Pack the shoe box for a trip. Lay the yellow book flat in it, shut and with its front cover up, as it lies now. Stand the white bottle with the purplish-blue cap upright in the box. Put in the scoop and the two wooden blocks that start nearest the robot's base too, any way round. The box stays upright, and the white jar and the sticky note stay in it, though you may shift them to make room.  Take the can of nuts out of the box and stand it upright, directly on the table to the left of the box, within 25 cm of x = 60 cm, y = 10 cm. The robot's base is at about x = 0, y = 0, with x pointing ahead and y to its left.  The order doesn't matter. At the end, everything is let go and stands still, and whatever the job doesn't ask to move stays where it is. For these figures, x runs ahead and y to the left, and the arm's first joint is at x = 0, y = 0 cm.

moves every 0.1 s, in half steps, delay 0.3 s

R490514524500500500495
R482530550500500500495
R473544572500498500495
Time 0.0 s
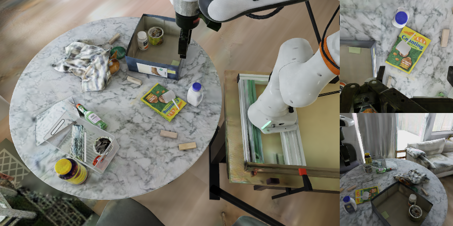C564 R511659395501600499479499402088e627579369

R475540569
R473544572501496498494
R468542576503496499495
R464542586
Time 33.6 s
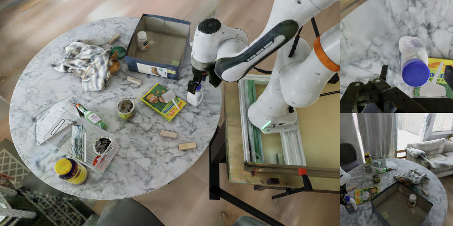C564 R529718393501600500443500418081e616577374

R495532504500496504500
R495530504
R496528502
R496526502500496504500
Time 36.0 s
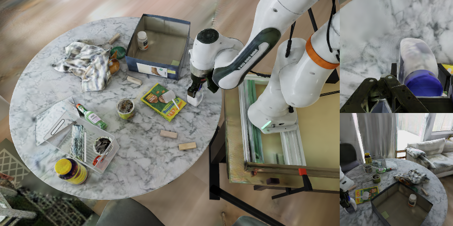C564 R528728393500600500445500417052e602576376

R500500500500500500460
R500500500500500500460
hold
hold
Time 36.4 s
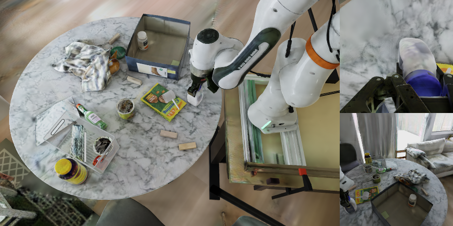C564 R528728393500600500445500417044e603576376

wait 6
R500452500
R500406500
R499360502
R494328506
R496360502
R491366523
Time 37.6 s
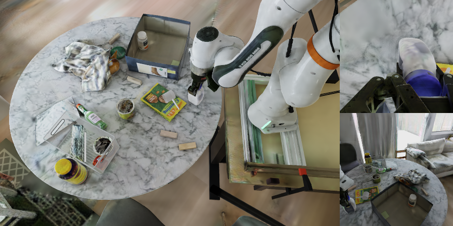C564 R528724393501600500444501417044e608576375

R487374541502498501490
R472396565501494498490
R463416580501490498490
R459440587500490496490
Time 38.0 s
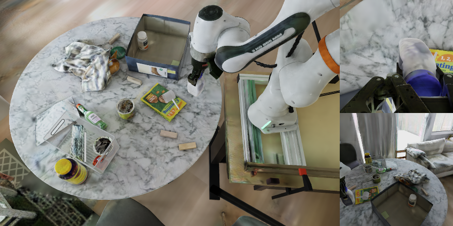C564 R526705395499600500445499417044e626579372

R470462568501492494490
R468478572502492492490
R462486578502492492490
R458488589502490492490
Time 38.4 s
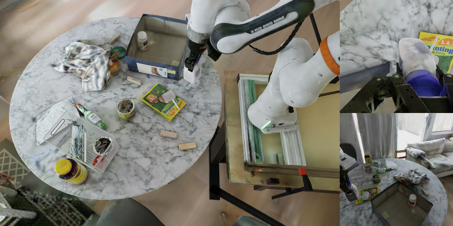C564 R521693405497600499448498415044e628579373

R463490576501494494490
R458490577503492495490
R452490579503492495490
R445488586502492497490
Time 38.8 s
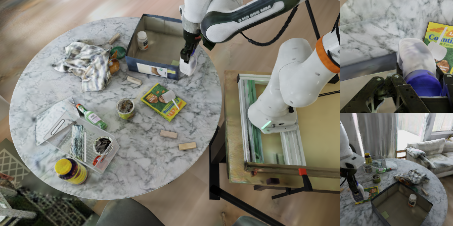C564 R517692415498600499452498412044e621577375

R451490569501494498490
R449490572501494498490
R444492576501492498490
R439490585501490498490
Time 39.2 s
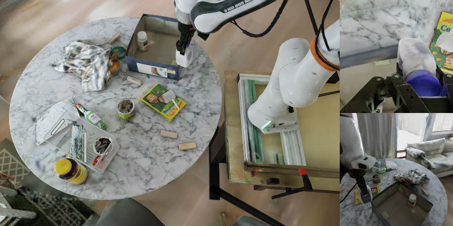C564 R513692426499600500455499411044e611576377

R447490568501492498490
R446490573502492497490
R443490575502492497490
R439488585502492497490
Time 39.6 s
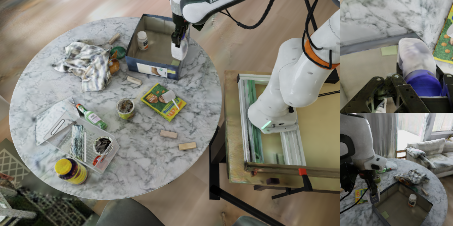C564 R508692436499600499459499409044e602576380

R450488568502494497490
R450488570500492496490
R451488573500492496490
R447486583500490496490
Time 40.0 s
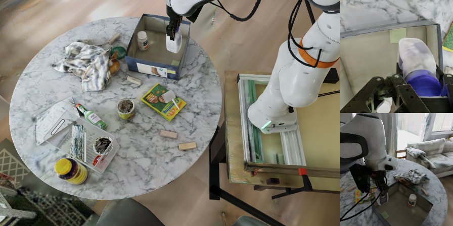C564 R502693447498600500462499408044e591577382

R457486567500494496490
R455486571499492495490
R453486574499492495490
R446484584499492495490
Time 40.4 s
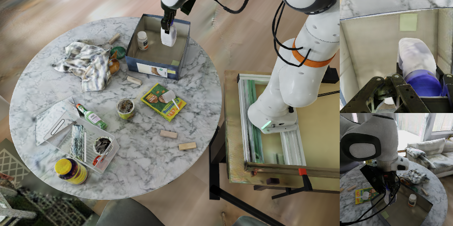C564 R496693457498600500466500406044e581580384

R456486569500494496490
R453488570500492496490
R449490572499492495490
R444488581498490496490
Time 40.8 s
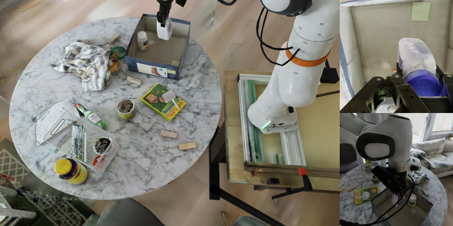C564 R491693467498600500469500405044e572584388

R451488566498492496490
R452506564499492497490
R451522561499492497490
R451530561498492496490
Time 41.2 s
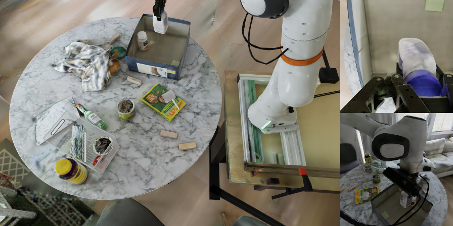C564 R486693478498600500473500404044e563590392

R457550551498494496490
R463564538
R469562524
R473564514
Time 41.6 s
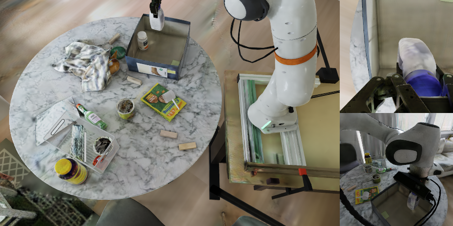C564 R481698487499600500477500403044e556597397

R475562511
R477556507
R480534506
R480524506
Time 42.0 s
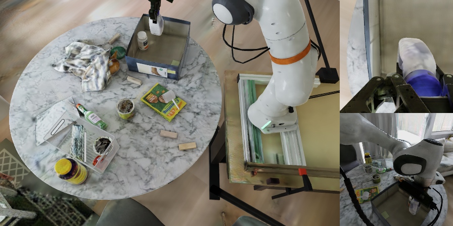C564 R480711490501600499478499402044e550604402

R481518505
R479514504
R479514504
R480510502
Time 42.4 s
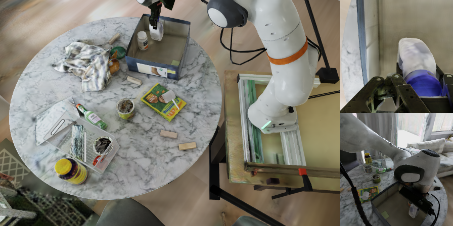C564 R480720491501600499478499402044e547608404

R482508503
R482504503
R482504503
R480504502
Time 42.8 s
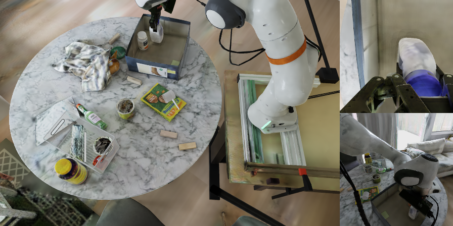C564 R479725491501600499478499402044e546610404

R480500502
R480494502
R481494500
R481494500
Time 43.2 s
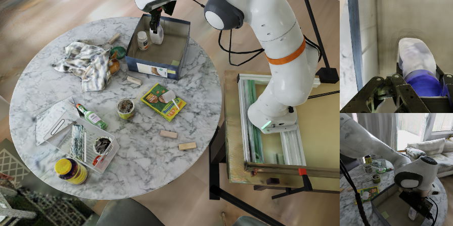C564 R479727491501600499478499402044e546612405

R481494500
R483494501
R487494502
R493494503
R498494503
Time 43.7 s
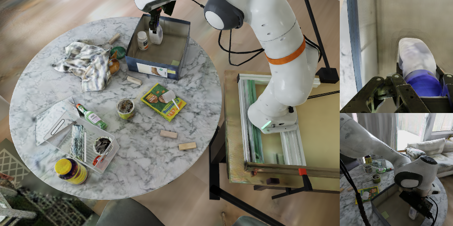C564 R478727491500600499478499402044e546612405

R501496503
hold
hold
hold
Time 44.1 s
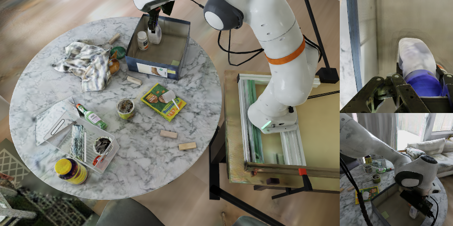C564 R477727491500600500479500402044e545612405

R500498496
R502498497
hold
hold
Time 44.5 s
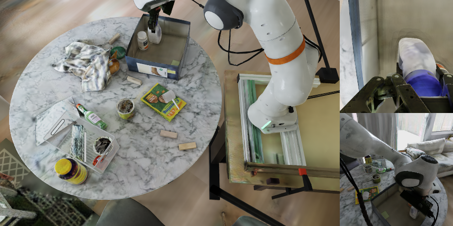C564 R477727491499600500478500402044e546612405

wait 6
R501498498501500498516
R501498498501500498516
R501498498501500498516
R503498499501500498510
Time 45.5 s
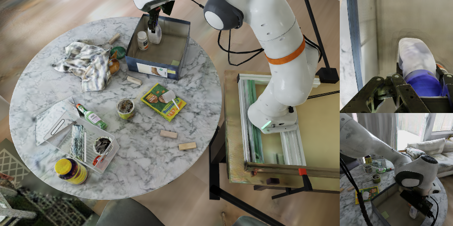C564 R477727491500600500478499402044e546612405

R505502499
R505502499
R505502499
R505502499
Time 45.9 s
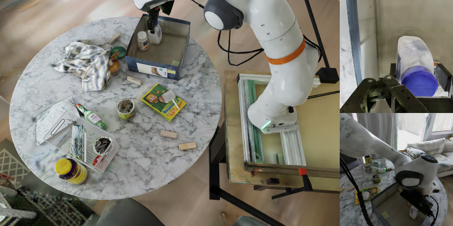C564 R476726491499600500478500402060e545612405

R504502500
R503502499
R503502499
R503504499
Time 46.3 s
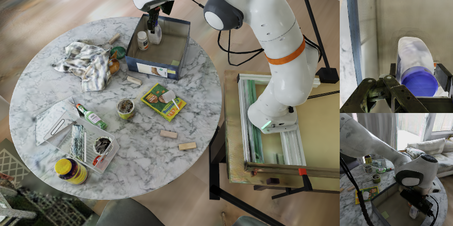C564 R477726491500600500478500402060e545612405

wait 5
R498454499
R500408496
R503372472
R508354449499504502500
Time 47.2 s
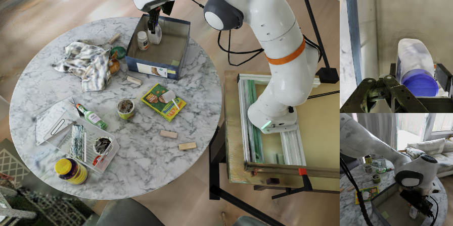C564 R477726491501600500478500402060e546611405

R514382422496514502500
R523418404493522503500
R528452396495526501500
R526478422495520501500
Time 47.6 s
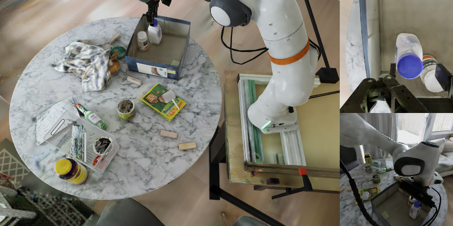C564 R477710489500600502477502403060e550605401

R526490422497518501500
R524496421498520503500
R523496411500522504500
R516496430501516505500
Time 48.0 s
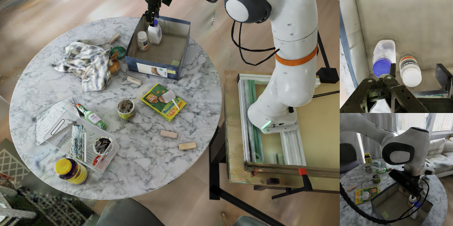C564 R479701476500600499466499406060e557595394

R517492426501516505506
R519492423501518505506
R522492413501522505500
R515492432501516505500
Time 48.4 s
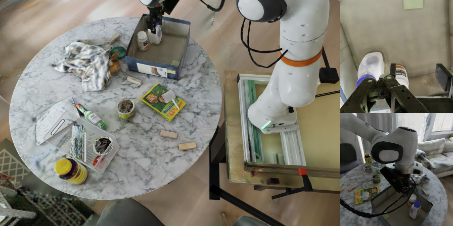C564 R482702464501600498457498410061e562590389

R516492428501516505500
R518490424501518505500
R519492415501522505500
R513492433500516507500
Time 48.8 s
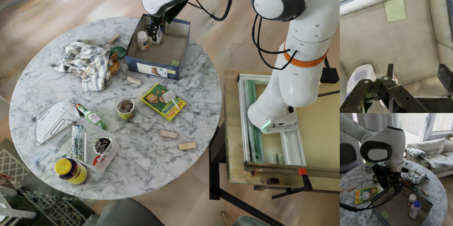C564 R484702453500600497449498414066e568585385

R513490428500516507508
R515490425500518507508
R517490414500522507506
R511490432500516507500
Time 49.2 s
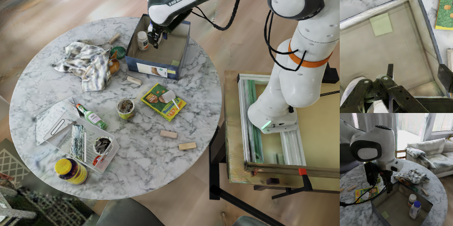C564 R487702442500600497441498419067e575582382

R511490427500516507500
R512490426500520507500
R512492414500522507500
R508490432500516507500
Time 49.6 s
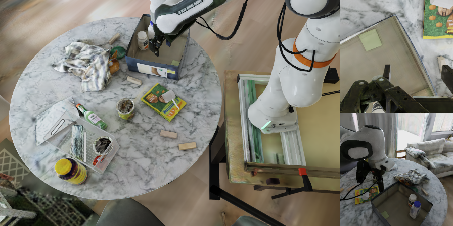C564 R490702430499600497434497425074e582579380

R510494429500518507500
R511498427500524507500
R513502417499528506500
R509500435499520506500
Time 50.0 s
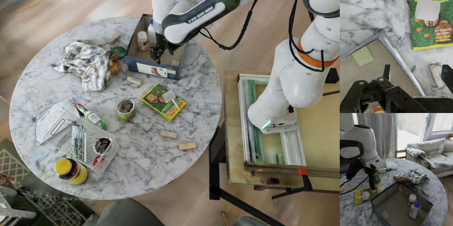C564 R492702419498600496427496432074e588578379

R509510435500518507500
R508518437501518505500
R508526432501518505500
R503520448501512505500
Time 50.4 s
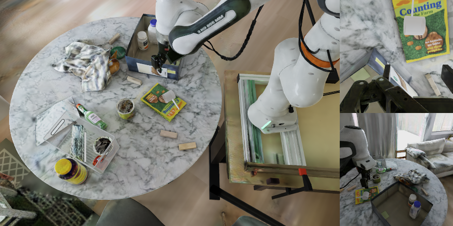C564 R494704408497600496419495441074e593577378

R499526467501506505500
R496528484501504505500
R494532491
R492534493
